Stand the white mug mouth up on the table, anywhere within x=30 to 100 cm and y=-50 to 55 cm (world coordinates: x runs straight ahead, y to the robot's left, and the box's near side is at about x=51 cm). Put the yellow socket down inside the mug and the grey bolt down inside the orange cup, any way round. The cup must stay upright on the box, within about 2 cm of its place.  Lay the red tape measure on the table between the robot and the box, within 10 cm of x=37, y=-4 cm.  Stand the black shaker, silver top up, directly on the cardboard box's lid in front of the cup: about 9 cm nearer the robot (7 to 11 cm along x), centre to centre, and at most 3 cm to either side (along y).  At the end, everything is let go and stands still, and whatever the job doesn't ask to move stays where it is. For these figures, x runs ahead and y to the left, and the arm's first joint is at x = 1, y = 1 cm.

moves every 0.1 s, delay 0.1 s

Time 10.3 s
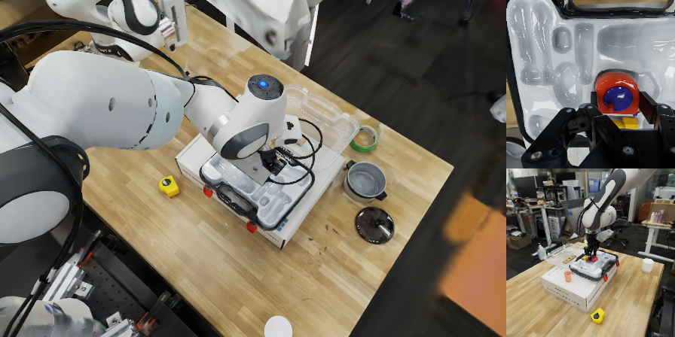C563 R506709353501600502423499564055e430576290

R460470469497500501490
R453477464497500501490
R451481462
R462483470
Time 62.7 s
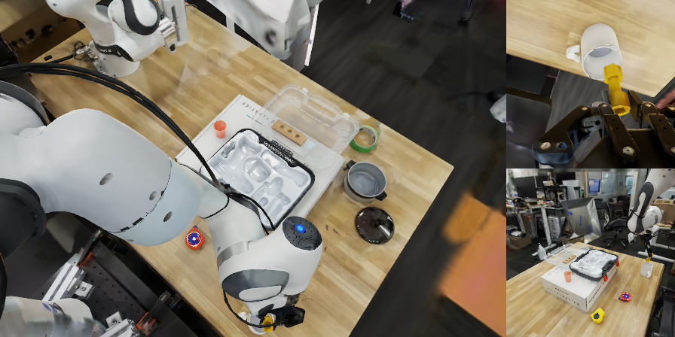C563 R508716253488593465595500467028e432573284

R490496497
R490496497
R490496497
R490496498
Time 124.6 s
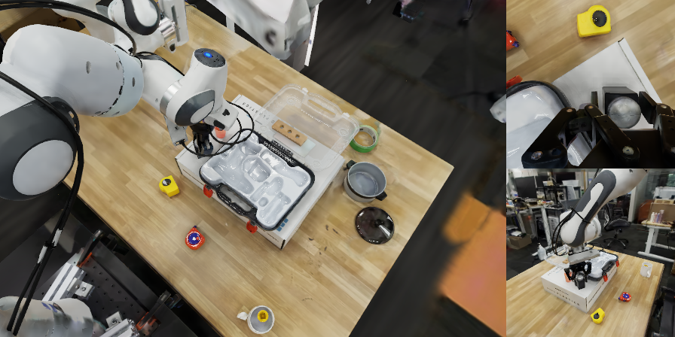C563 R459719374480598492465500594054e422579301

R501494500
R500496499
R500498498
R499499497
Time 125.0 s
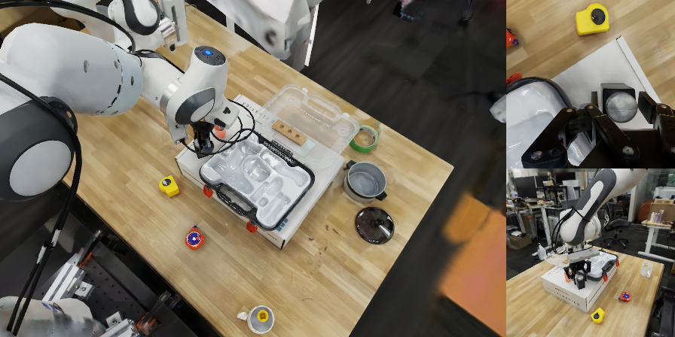C563 R459717375480598493465499594054e422578300

R500477497499500500508
R501453498499500500508
R502431498499500501515
R503418497499500501508
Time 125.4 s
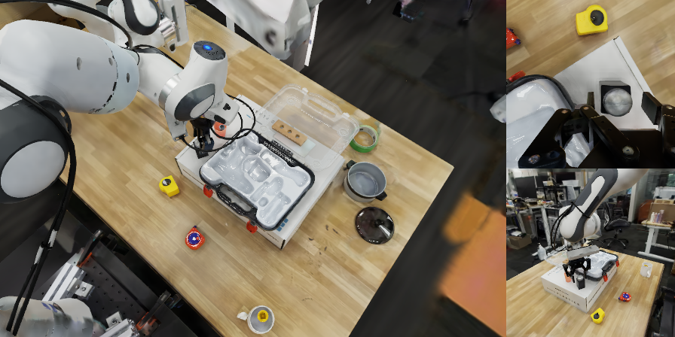C563 R460712376480598493464499593063e421576298

R502438497499500500507
R500464496
R498489496
R497504495497501501500
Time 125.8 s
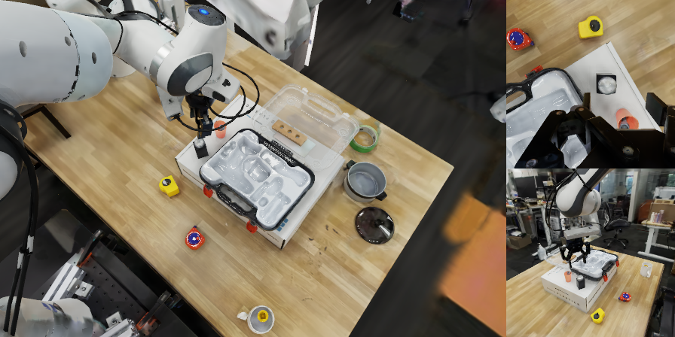C563 R461692376481598495464498593070e416569292

R497508495497501501500
R498507496497501501500
R499505498
R500503500
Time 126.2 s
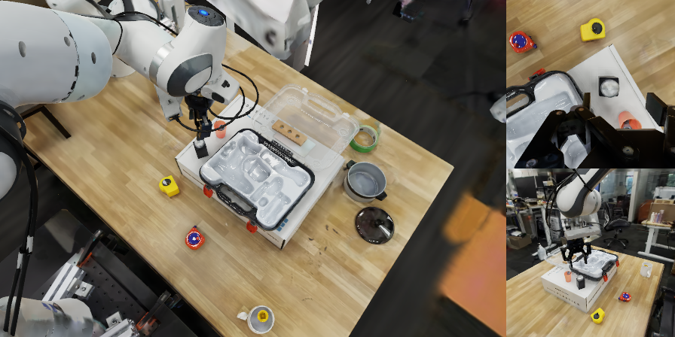C563 R460693375480598493464499593070e416569292

hold
R501499502
R501498503
R501498503
R501499503
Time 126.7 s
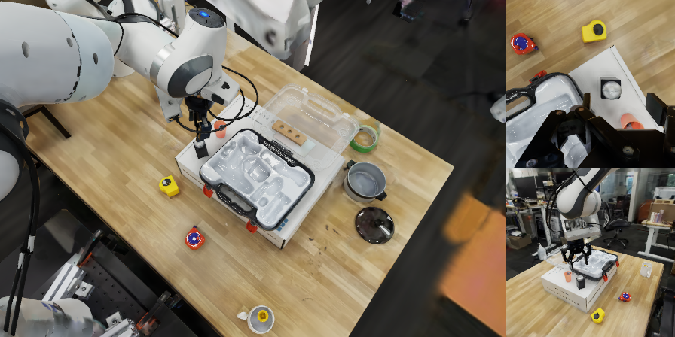C563 R460694374480598492465500594070e416569292

R501500502
hold
hold
hold
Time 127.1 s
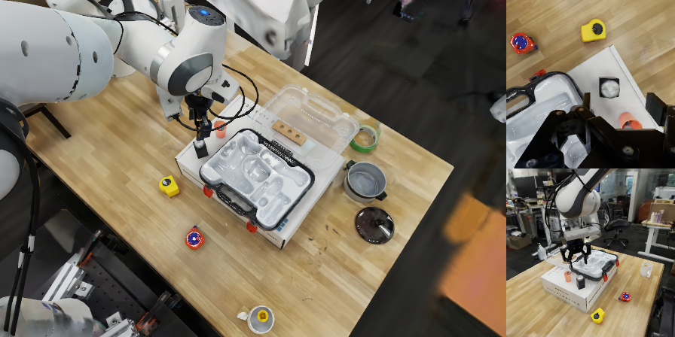C563 R460694375480598492465500594070e416569292

hold
hold
hold
hold
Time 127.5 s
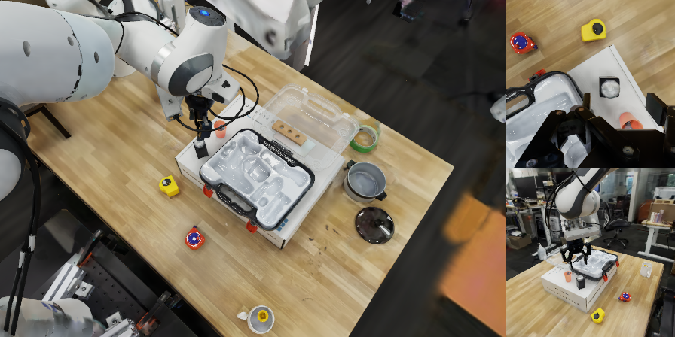C563 R460694375480598492465500594070e417569292

hold
hold
hold
hold
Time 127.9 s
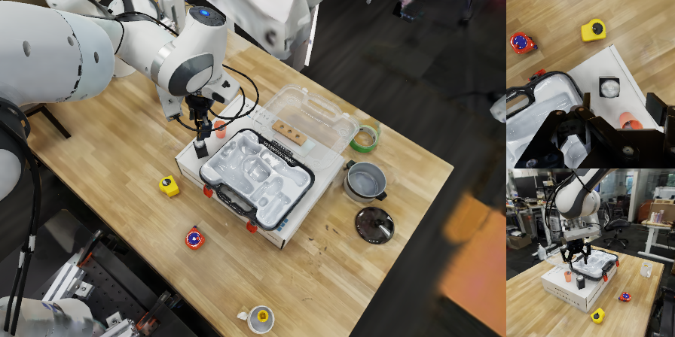C563 R460694375480598492465500594070e417569292

hold
hold
hold
hold
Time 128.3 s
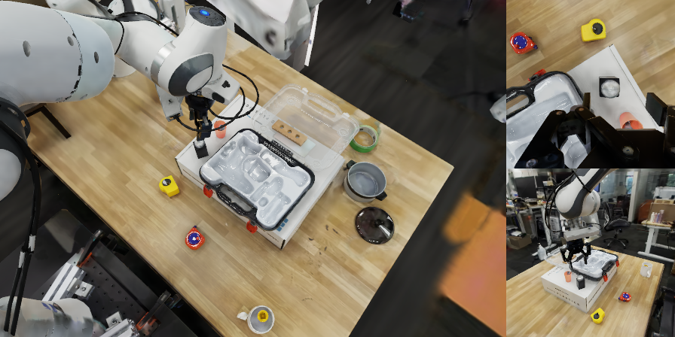C563 R460694375480598492465500594070e417569292

done
